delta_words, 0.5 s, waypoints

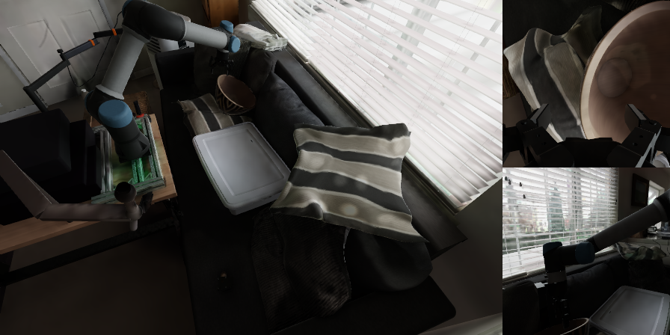R -208 809 1471, -24 97 0, 97 24 9, 85. Camera 1180, -1 76 65, 100 1 0

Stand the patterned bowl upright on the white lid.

R left 21 down 72 near 2 ccw 1 open 1
